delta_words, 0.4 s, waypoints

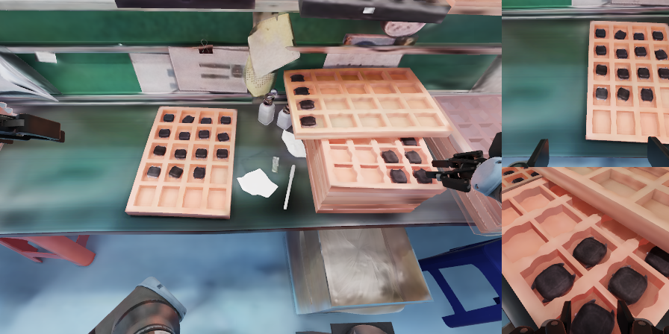R 521 566 367, -54 69 48, 67 0 74, 46. L -379 347 284, -1 87 49, 100 0 3, 88. Camera 774, 1 84 55, 100 -2 0

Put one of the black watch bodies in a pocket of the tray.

R left 6 down 31 away 3 tipaway 0 open 1
